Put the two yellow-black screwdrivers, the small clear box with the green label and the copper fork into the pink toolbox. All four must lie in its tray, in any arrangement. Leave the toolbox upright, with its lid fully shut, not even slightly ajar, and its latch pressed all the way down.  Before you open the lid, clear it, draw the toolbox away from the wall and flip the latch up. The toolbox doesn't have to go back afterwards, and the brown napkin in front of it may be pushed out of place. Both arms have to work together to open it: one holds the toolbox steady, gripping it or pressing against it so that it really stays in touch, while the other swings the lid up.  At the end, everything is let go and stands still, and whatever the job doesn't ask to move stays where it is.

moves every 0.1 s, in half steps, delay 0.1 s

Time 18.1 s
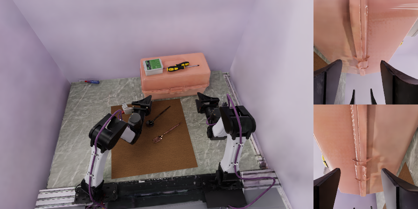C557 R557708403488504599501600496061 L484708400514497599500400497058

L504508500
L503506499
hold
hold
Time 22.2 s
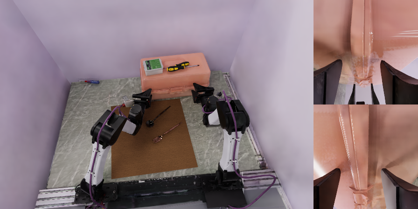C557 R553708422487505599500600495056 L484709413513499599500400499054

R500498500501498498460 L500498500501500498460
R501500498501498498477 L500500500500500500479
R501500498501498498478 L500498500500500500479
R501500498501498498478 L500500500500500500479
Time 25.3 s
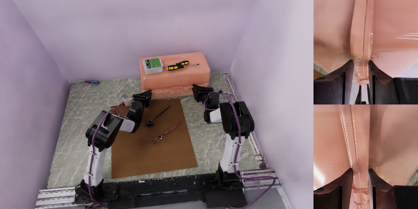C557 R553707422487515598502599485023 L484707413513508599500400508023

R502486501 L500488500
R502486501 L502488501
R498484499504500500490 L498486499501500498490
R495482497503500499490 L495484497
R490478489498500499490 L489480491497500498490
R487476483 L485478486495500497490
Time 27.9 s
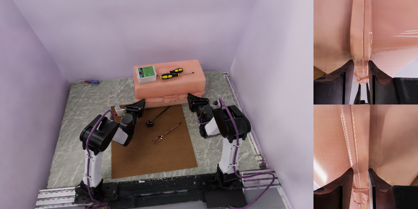C557 R544707405487507599501600493022 L475707396515502599500400502022

R502508497 L499510506
R502508497 L500510504
R502508497 L500508504
R502506497 L500506504
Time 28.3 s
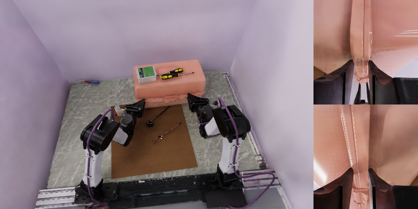C557 R544708405487507599501600493022 L475708396516501599500400501022

R502504497 L500504504
R501504498 L499504506
L500504507
L501504505
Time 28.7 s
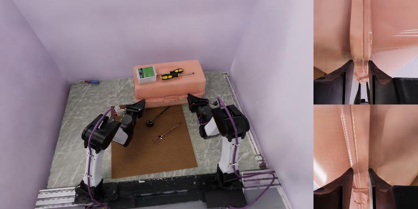C557 R544708405487506599501600494022 L475708396516499599500400499022

L501502505
L500502504
L500504504
L501504503
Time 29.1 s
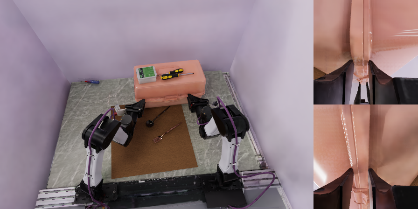C557 R544708405488506599501600495022 L475708397517499599500400499022

L501504503
L499504502
L502504501
L502504501
hold
L500504500
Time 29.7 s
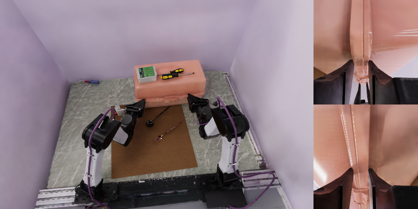C557 R544708405488505599501600495022 L475708397517499599500400499022

L500504500
L500504500
R498502499500500500534 L500504500498498499535
R498502499500500500534 L500504500498498499535
R498502499500500500532 L498504499498498499532
R498520499492500498500 L501522491493502503500
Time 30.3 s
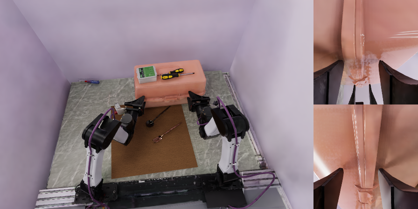C557 R544705405488500599500600499054 L475706398515496599498400496055

R498530499488500497500 L501524491491502504500
R498532499486500496500 L499524490491502504500
R498532499486500496500 L499524490491502504500
R498532499486500496500 L498524468493508516500
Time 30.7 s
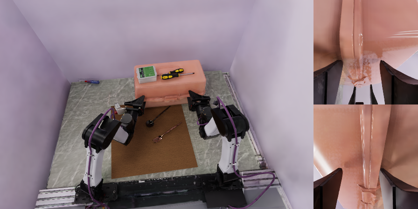C557 R544704405489499599499600501056 L475706398515496599498400496056

R500532500486500496500 L496520449493516531500
R500532500488500497500 L491500446502522540500
R500528500488500497500 L492472455513530545500
R500524500489500498500 L483450478525532545500
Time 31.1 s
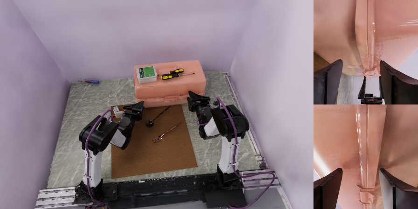C557 R544705405489501599500600499056 L473709391520502598508400500056

R500518500492500498500 L478448489528534547500
R500510500 L481450493531536546529
L484450493533536545529
L489450491536538545522
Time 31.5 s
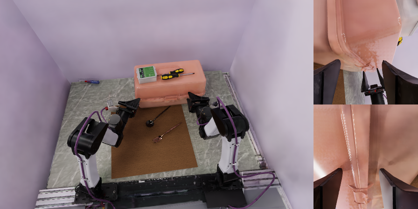C557 R544708405489506599501600494056 L467700391531494595524404486073

R500496500 L491448492536536545500
R500496500 L491440495539536544500
R500496500 L489430498542536543500
R500496500 L490428501542536546500
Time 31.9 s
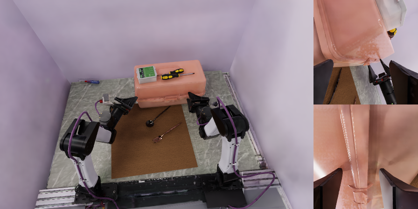C557 R544708405489506599501600494056 L463693391545488588536412469085

R500496500 L489434503539536549500
R501490475487498499500 L492442505533536550500
R499486451474498496500 L494448506530536551500
R496464449461498495500 L498456511530534551500
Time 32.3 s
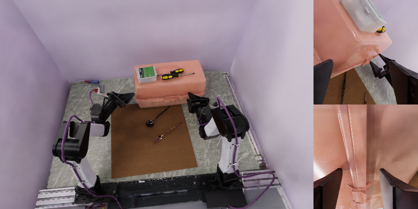C557 R544709403488509599502600491056 L460683393559483579546427449085

R488440462455498497500 L499466513529534550500
R481438484449500495495 L502476515525532545500
R476452497443502494495 L504482516521528543500
R474462501441502493500 L502488515520524537500
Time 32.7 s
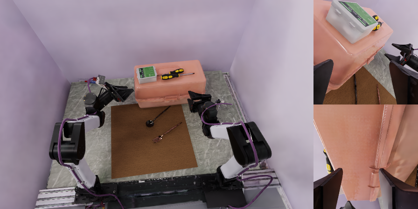C557 R541695398487521597504598479053 L460675396572485567550445434085

R474468496441502493495 L505496519516522535500
R477464491443504494495 L503498523516522533500
R477450491446504496500 L503502527516520533500
R487460487460506497500 L500514523508516526500
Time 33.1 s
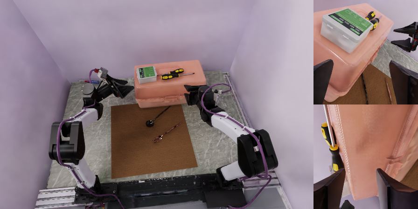C557 R535686400486542590508591459047 L461669398580489558550460423085

R481462496458506496500 L501524529507516527500
R475476504452506495500 L504528533508518530500
R471474510454506496500 L505522535510518529500
R463472520455506497500 L508518537512520530500
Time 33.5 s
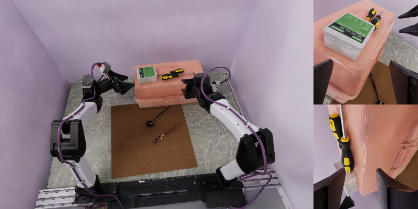C557 R530676402487556582510583445046 L462667403585495552549472417085

R468490514456506495500 L513520533511522532500
R478504510461506495500 L511524528507520527500
R482512508465506496500 L513528522505518524500
R487514502468508495500 L511534513501518522500
